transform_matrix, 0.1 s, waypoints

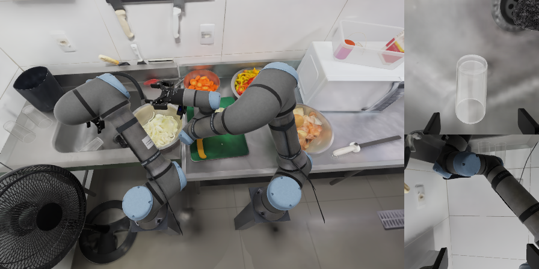R 451 250 317, 22 98 -1, -98 22 0, 88. L 523 688 -68, -44 30 -85, -55 -84 -1, 88. Camera -169 39 978, 51 -2 -86, -6 -100 -1
right matrix: -0.001 -0.976 0.218 0.451 -0.006 0.218 0.976 0.250 -1.000 -0.001 -0.006 0.317; gripper: 0.088
left matrix: 0.711 -0.548 -0.441 0.523 -0.458 -0.836 0.302 0.688 -0.534 -0.013 -0.845 -0.068; gripper: 0.088

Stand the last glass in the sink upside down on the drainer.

right matrix: -0.001 -0.975 0.222 0.450 -0.006 0.222 0.975 0.250 -1.000 -0.001 -0.006 0.316
left matrix: 0.655 -0.603 -0.454 0.527 -0.490 -0.797 0.353 0.690 -0.575 -0.009 -0.818 -0.110
